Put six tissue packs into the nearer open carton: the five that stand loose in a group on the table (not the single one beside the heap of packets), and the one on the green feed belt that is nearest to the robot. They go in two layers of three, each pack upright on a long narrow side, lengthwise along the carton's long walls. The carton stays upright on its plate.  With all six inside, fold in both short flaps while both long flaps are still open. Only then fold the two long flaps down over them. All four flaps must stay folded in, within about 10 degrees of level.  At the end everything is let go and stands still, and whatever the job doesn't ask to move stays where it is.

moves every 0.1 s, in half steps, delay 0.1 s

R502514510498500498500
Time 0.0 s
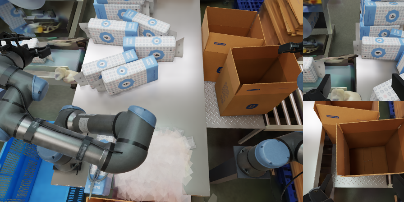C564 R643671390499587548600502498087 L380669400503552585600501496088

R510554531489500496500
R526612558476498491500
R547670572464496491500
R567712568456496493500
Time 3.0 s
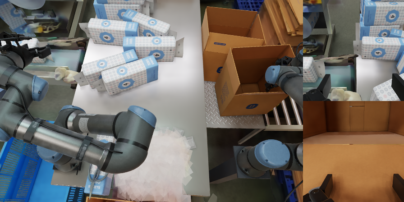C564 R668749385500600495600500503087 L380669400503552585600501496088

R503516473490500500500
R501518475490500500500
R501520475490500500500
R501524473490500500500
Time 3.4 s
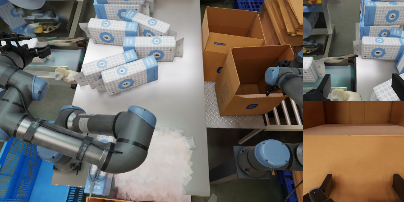C564 R669752381501599489600500504087 L380669400503552585600501496088

R501520475490500500500
R502520477490500500500
R502520481492500500500
R501522484492500500500
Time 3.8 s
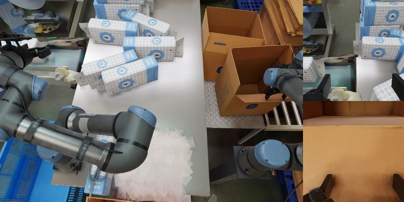C564 R669755377501599483600500504087 L380669400503552585600501496088

R501520484494500499500
R501516485494500499500
R500510490
R499506496
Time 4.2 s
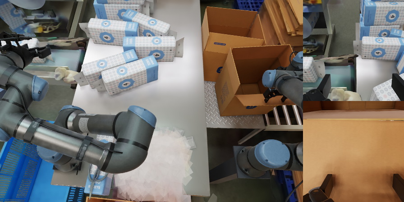C564 R669759374501598479600500504087 L380669400503552585600501496088

hold
R500490502
R501478506
R502472508
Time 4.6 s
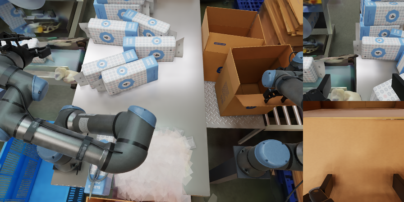C564 R669758374501598479600500504087 L380669400503552585600501496088

R499472506
R499470506
R499472506
R501484506
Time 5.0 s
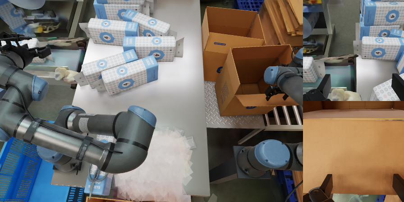C564 R669753375501598479600500504087 L380669400503552585600501496088

R500494502
hold
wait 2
R496496511500498502500
R482486540500492502500
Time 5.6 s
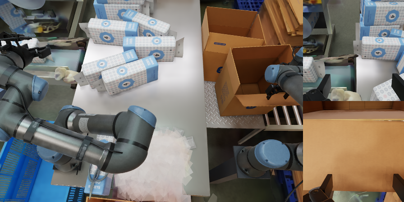C564 R669752375501598479600500504087 L380669400503552585600501496088

R460470584503480504500
R429456624507470505500
R399444657510460508500
R366436678510452510500
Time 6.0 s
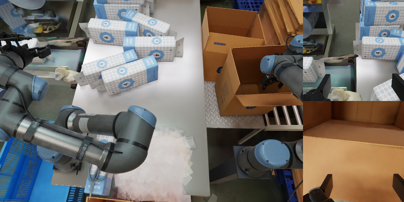C564 R660746392501598482599502517087 L380669400503552585600501496088

R332430687510446510500
R297428686513442512500
R266428674513440512500
R241430654513436514500
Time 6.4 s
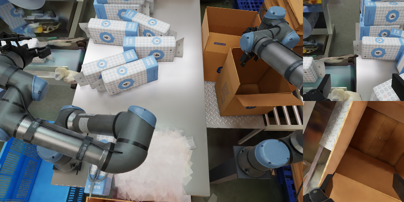C564 R628733425500599490587506550087 L380669400503552585600501496088

R224432627513436512500
R215438596511438514500
R221446564509442513500
R238452536509448513500
